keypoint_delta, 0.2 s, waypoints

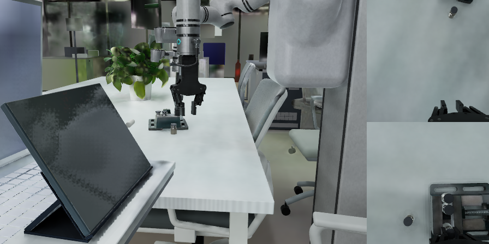R -20 224 1172, -7 100 0, -9 0 100, 18. L 12 158 856, 0 100 0, 94 0 33, 25. Camera 283, 0 22 98, 100 0 0

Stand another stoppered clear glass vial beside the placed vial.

R500500500498500515501500484 L500500500505500502496500499
